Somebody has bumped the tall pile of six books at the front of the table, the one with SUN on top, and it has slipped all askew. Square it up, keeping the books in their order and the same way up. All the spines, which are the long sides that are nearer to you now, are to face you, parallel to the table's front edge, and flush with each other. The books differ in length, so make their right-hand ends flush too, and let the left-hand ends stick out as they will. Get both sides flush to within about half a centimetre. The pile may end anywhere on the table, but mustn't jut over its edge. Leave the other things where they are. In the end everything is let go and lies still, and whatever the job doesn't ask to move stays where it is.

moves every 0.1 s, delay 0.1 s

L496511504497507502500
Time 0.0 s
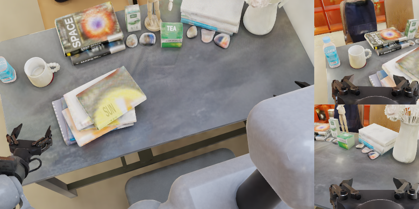C571 R604801367455558568584501554090e662732229 L406797335504557582600502494089e450766203

L491522509493514504500
L486527510491515505500
L487528509491515505500
L489530508491516505500e459468524
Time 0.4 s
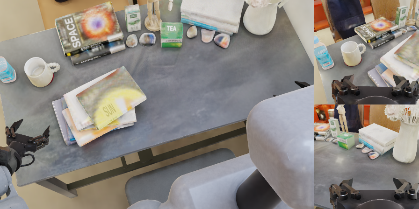C571 R604801367455558568584501554090e662732229 L403805339516565575596507474089e438759209

L489529508491516505500e462470528
L490530508491515505500
L490530508491515505500
L492529508491515505500
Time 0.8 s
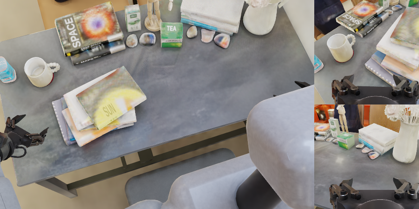C571 R604801367455558568584501554090e662732229 L400816343527575561586510450089e425750222

L492528510492515506500
L496528511492515505500
L498528511492515504500
L498527511492515505500
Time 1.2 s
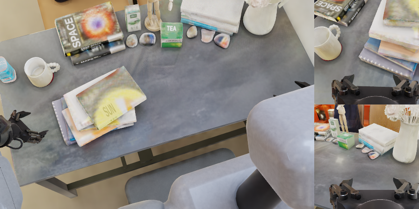C571 R604801367455558568584501554090e662732229 L399829346532584544571509430089e421752239

L499527511492515505500
L500515507496509502500
L502513506496507502500e497495521
L501516504495509503500e497494524
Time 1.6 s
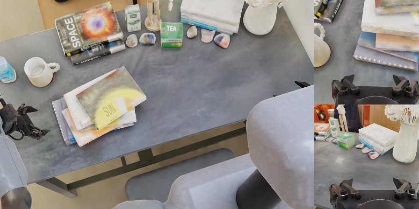C571 R604801367455558568584501554090e662732229 L399838349534589530556506417089e422756254

L504516506495510503500
L501510502497505502500
L502507503498504501500
L503508502497505502500
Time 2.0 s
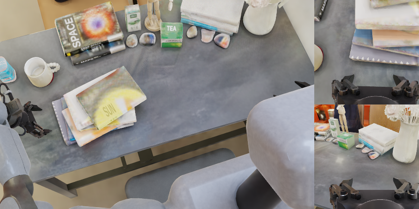C571 R604801367455558568584501554090e662732229 L400843351533592521546503411089e422755261

L506508504497505501500e498494512
L504506503498504501500e497492509
L501505501498503502500
L502505501498504502500
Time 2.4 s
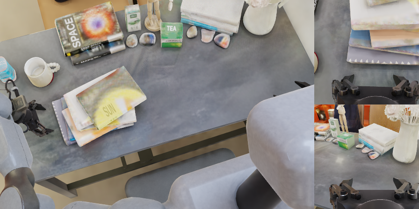C571 R604801367455558568584501554090e662732229 L402846352533593516540501409089e422754266

L504506503498504501500
L503504502499503500500
hold
Le497494501
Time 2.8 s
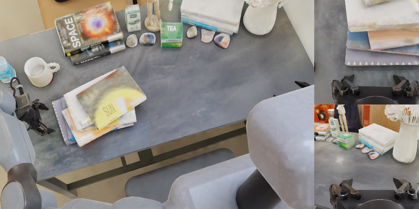C571 R604801367455558568584501554090e662732229 L403848352532594512536500407089e423754268

Le497494501
L498500499
hold
hold
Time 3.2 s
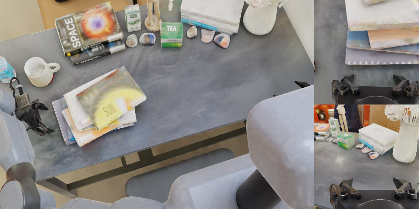C571 R604801367455558568584501554090e662732229 L403848352532594512536500407089e422753269

hold
hold
hold
hold
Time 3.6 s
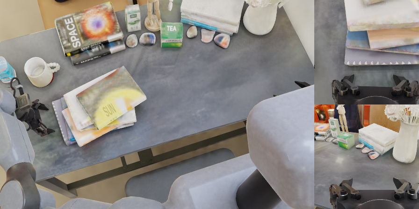C571 R604801367455558568584501554090e662732229 L403848352532594512536500407089e422753269

hold
L505500502
L510500504500499500500
L514501505
L515501505
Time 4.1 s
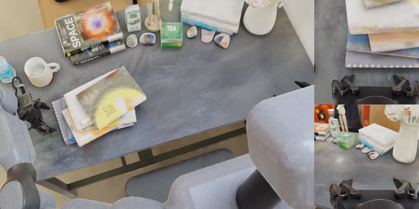C571 R604801367455558568584501554090e662732229 L405848353532594513537500407089e422753268

L514500504
L515500504501501498500e497495499
L518500504501501496500e497495500
L524500506501502496500
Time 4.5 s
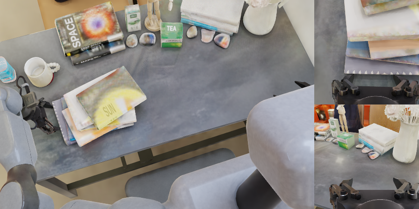C571 R604801367455558568584501554090e662732229 L409848354533594513538500407089e421752267

L531500510502502495500
L535500512503502493500
L540499513504503492500
L544499514504503492500
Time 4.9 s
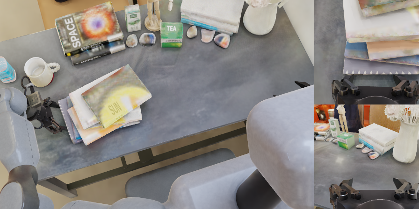C571 R604801367455558568584501554090e662732229 L417848355538591515537500407089e421753266

L549500515504503492500
L550499515504503491500e503504503
L551499515503503491500e503504504
L549499513503503491500
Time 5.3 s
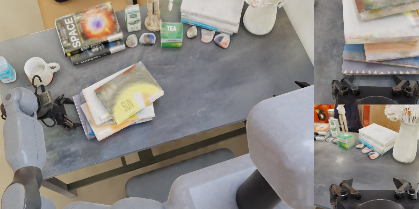C571 R604801367455558568584501554090e662732229 L430848359546587518536500407090e422754265

L535499510503503494500
L536499509503503494500
L542499511503502492500
L537499510502502493500
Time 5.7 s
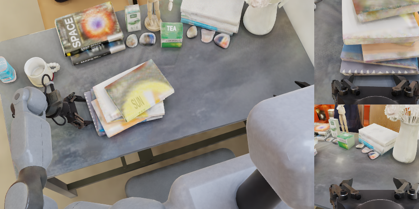C571 R604801367455558568584501554090e662732229 L440848361552583519535500406090e423756266

L540498510503503493500
L541498510503503493500
L545498511503503492500
L547497512503503491500
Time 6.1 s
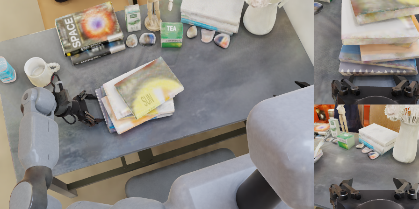C571 R604801367455558568584501554090e662732229 L453848365559578521534500406090e426759266

L541497510503502493500
L535498508503502494500
L529497506502502495500
L527497506502502495500
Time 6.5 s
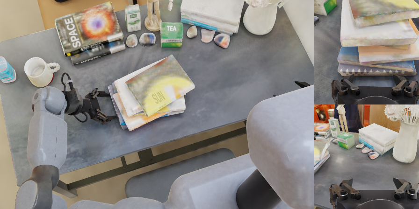C571 R604801367455558568584501554090e662732229 L462848367564574522533500406090e428762267

L522497505502502496500
L519498504501502497500
L507492500502502495500
L498487496503502492500
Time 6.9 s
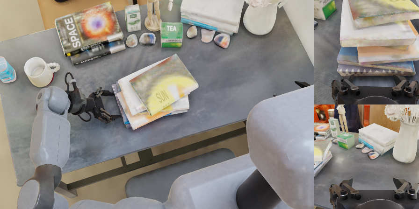C571 R604801367455558568584501554090e662732229 L465848367566572523533500405090e428763268

L491473495504501488500
L485463495505499486500
L486478497503499492500e494492496
L494497499e496495500
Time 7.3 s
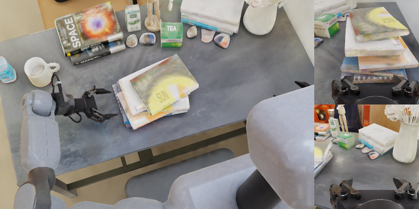C571 R604801367455558568584501554090e662732229 L462836366577558526532500405090e427762266

L502502500
hold
L502499501
L502499500
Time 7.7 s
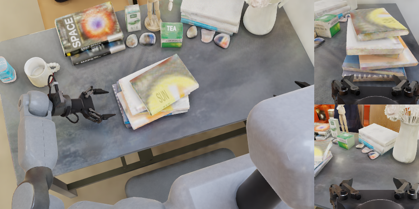C571 R604801367455558568584501554090e662732229 L461836366578558525531499405090e426760266

hold
hold
hold
hold
R487504507501497501460 L501496499501498498460
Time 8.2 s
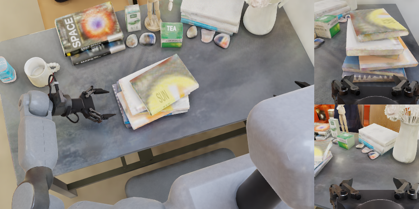C571 R604801367455558568584501554090e663734231 L461836366578558525531500405090e426760266

R475509514502493503460 L502491498502497497460
R469510518503491503460 L500490495501497497460
R468511518503491503460 L501488497502498497460
R467510518503492503460 L502489497502498497460
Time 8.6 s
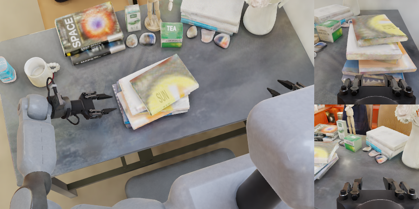C571 R595804372447555565579502561041e667739239 L462832365579554529535500406040e425760262

R469510518503492503466 L502489497502497497467e494492489
R468509517503491503483 L503490498501497497483e494491489
R468510517503491503500 L505491497501498497500
R467510517503492503500 L506490499502497497500
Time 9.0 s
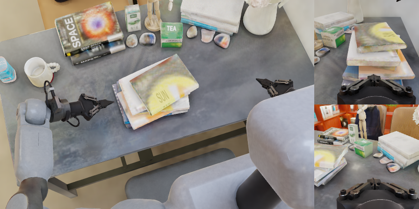C571 R582808379438549561571503570000e671748254 L463828364580549534539500408000e423758258

R468511517503492503500 L506492499502497497500
R467510516503491503500 L507492500502498497500
R468510516503492503500 L509493501501498497500
R468509516503492503500 L508494502501497497500
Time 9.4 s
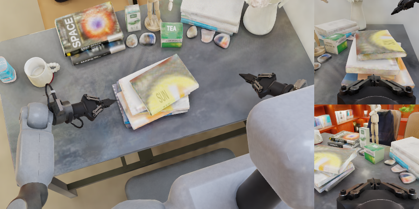C571 R568814386428544554561503579000e671757270 L467824365581543539543501410000e423758255

R467510515503492503500 L509495503502497496500
R467510515504492503500 L509497503502497496500
R466510513503492503500 L510499505502497497500
R467510511503492503500 L511499506502498497500
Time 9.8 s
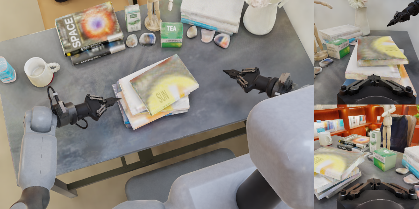C571 R556818390421539547552502585000e667765280 L470823366581539543547501412000e423758253

R469507510503493503500e469534510 L510499505501498497500
R480505508501496502500e471531499 L506499503
R482502505501498504500 L505500502501499498500
R483504502502497503500 L504500503
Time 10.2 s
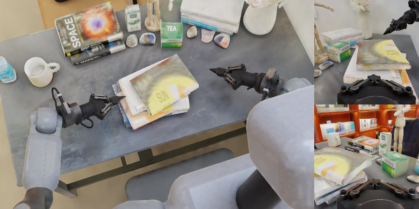C571 R545821393416534541544501590000e657776285 L474822368582535546549500413000e425760252

R484505499501497502500e477519496 L504502503501498498500
R487503499501497501500e475521492 L502501503
R489501501 L503502501
R491501502500499502500 L502500502
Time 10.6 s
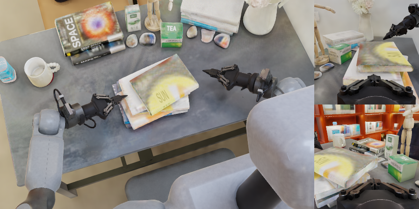C571 R540823392413533538540500592000e651782284 L475823369582533548551500414000e425761252

R493502501e483512496 L502500501500499499500
R494502500501499501500e480514493 L502501501
R493500501500499501500 L502501500
R493501501 L502500501501500499500
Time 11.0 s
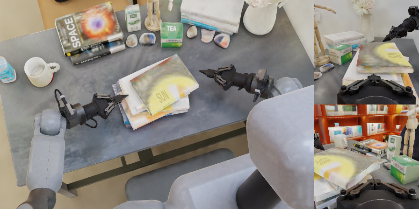C571 R537824392412532536538500592000e645785283 L476823369581532549551500414000e426762252

R495501502501499501500e485509496
R497502500e486508494
R499500502
hold
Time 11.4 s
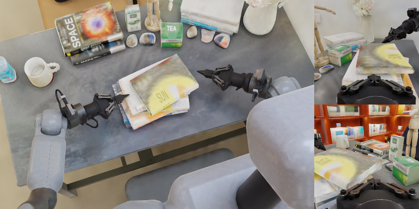C571 R535824392411531535537500593000e641788283 L477823369582531549551500414000e426762253

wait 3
R490502492500494500500 L511502506
R479505483500488500500 L522504512
R484504489500492499500e485508505 L521503510
R493501496e482509494 L510500505
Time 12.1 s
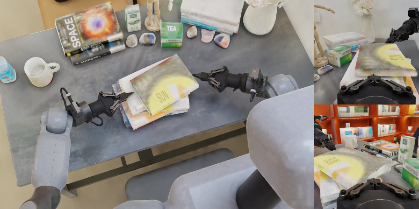C571 R531825389409531527528500596000e640788285 L481824372581531549552500414000e427764254

R493498494 L500500503
R493498488 L497500503
R492498483 L494500503
R491499480e487505480 L493499503
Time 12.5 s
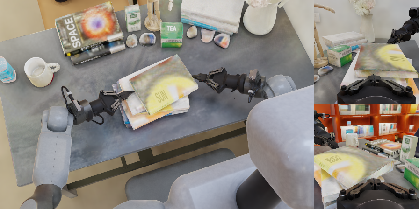C571 R529825387409532527528499596000e635791282 L480824373581531549551500414000e428764255

R491499481e484506479 L493499504
R491499483 L494499504
R494499488 L499499503
R496499492 L502499501
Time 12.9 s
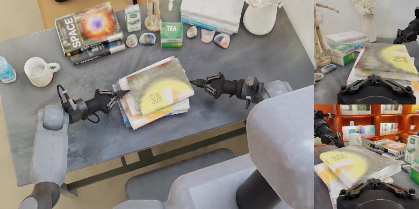C571 R527826382409531527528500596000e632792278 L477824374581531549552500414000e428764257

R503498498 L497497498
R509496501 L491495495
R506500508 L478497497
R500505514500498500500e490505514 L469500499
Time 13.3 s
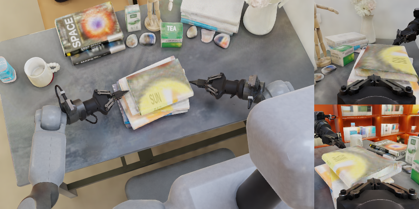C571 R529825382409531526527500596000e633792278 L475823373582530548551500414000e427764257

R496511512500497500500e486507515 L477509504
R496514511500498500500 L490519507
R492512502 L504516506
R487507496 L508509504
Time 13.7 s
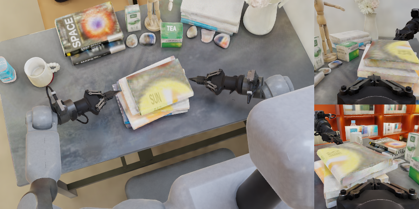C571 R528829386408531523524500597000e629793283 L468827374582530549551500414000e428765260

R488502494 L507502504e505506500
R492500495 L508501503
R497500493e494502491 L506499502
R500499487e496501486 L506499500
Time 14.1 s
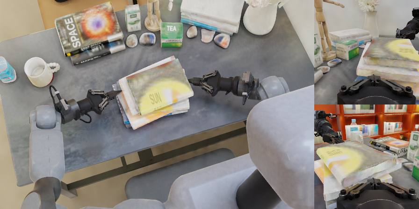C571 R525830386408532523524499597000e628794281 L470829376581531549552500415000e430767261

R501499481 L507499498
R502500477 L507499497
R502500475 L508500497
R503500474 L509500497
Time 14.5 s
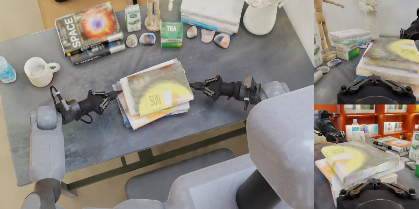C571 R526830380408532524525500597000e628793277 L471829375581531550552500415000e430767260

R502500474 L509500496
R502500474 L510500496
R502499475 L510500496
R501499477 L510500496
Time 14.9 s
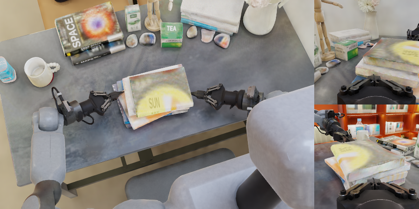C571 R528831371408532523525500597000e631791269 L472829374581531550553500415000e430767258

R500499484 L509500496
R499499486e508495492 L509500497
R499499486e509494493 L509500497
R499499487 L508500497
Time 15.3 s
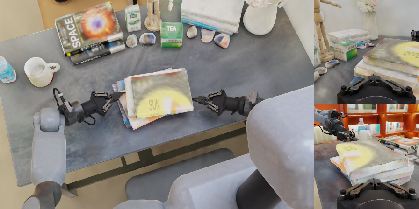C571 R529830367408532524525500597000e632790265 L473829374581531550553500415000e430767257

R498499491 L507501497
R497499494 L506501497
R500498495 L503500497
R502498496 L501500497
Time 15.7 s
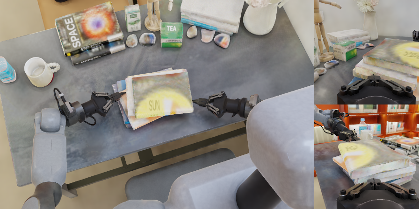C571 R529831366408532523525500597000e634789264 L474829373581531550552500415000e430766257

R504498497 L498499497
R506498499 L495499499
R508499501 L493498500
R507499501 L492498501
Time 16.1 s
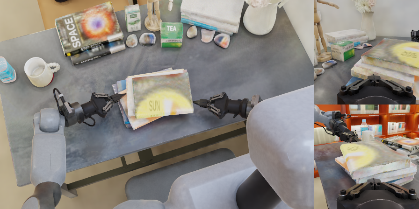C571 R531830365408531522524500597000e635788264 L473828372582531548551500414000e429766257

R505499501 L494499501
R503500500 L495499501
L496499501
L497499502
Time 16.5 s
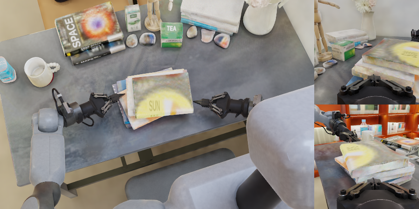C571 R532830365408531522524500597000e635788263 L472828372582531548551500414000e429766257

L497499502
L497499502
L498499501
hold
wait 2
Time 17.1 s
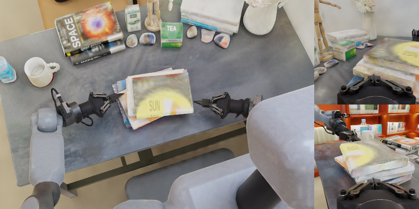C571 R532830365408531522524500597000e635788265 L472828373582531549551500414000e429766257

hold
R498501515501500502500 L500501495501500499500
R497502530501499504500 L500502490502500497500
R498502525 L500504491
R498502526501500502500 L500505492501500498500
R496503531501499503500 L501503490502500497500
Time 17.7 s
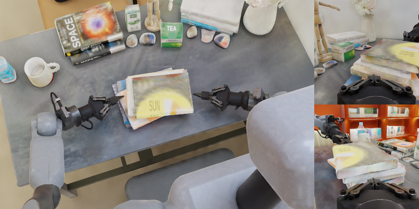C571 R532830373406527522523500597000e633791271 L472828370583527550551500414000e430767256

R497502524 L501505491
R496506523501499504500 L501511492502500496500
R495513526501498507500 L501515491505500493500
R488513520500499505500 L511518494501499495500
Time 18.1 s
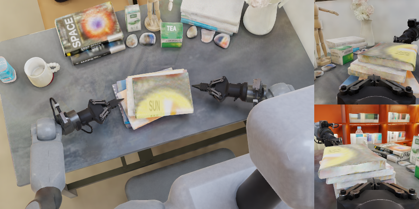C571 R531833384404520520520499598000e629793281 L472831366585518550551501414000e431769255

R480507507 L519512501
R481502498 L519503502
R487500499 L516501499
R492500499 L507502494
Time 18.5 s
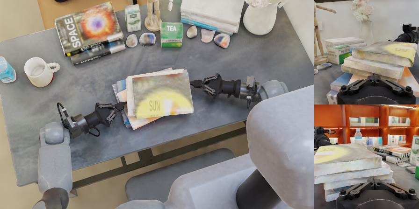C571 R526835385404519520520500598000e625795285 L477833367584518552553500415000e434771255

R492500498e492503496 L506501489
R490499496e491503495 L506501483
R489499494 L507501480e503502483
R488499493 L507501479e504503482
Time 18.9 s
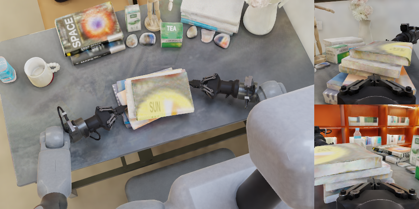C571 R524835385404519521521500598000e623796285 L477833363584518552553500415000e433771251

R487500492 L507501478
R486500490 L507501478
R486500489 L507501478
R486500489 L507501480
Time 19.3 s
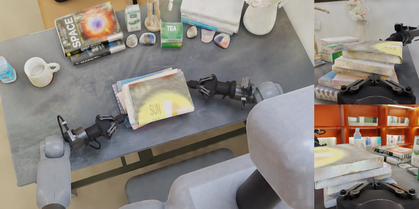C571 R521834385404519521521499598000e622796284 L478833355584518552553500415000e433770243

R486501489 L507501481
R487501489 L507500483e504501486
R488501489 L507500486e506503487
R491501490 L506500492
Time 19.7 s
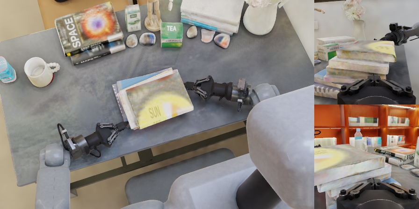C571 R518834383404519521522499598000e620796283 L479834348584518552553500415000e432768238

R493502492 L506500497
R500500496 L498499494
R507499500 L491498490
R509501497499499498500 L484501506499501502500
